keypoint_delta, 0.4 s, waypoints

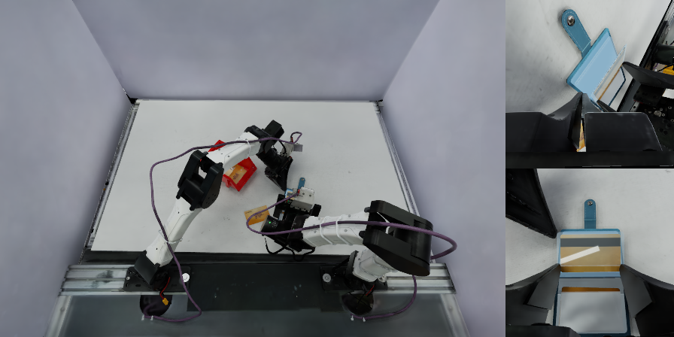R 151 821 338, 28 39 88, 95 0 -30, 84. L 114 823 417, 65 68 -34, 42 -70 -58, 0. Camera 857, 0 86 51, 100 0 0

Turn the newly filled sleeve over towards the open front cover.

R500500500511503496490500503 L515506495498501498498501498
